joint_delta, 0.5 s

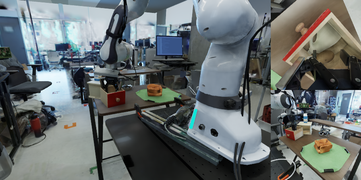R joints 24 32 -1 -123 -9 161 64, 539 235 60, 11 1 -99, 53 84 6, 61. Camera -311 396 350, 89 -34 -30, -35 -94 0

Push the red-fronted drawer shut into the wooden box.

R482343526365467494358495
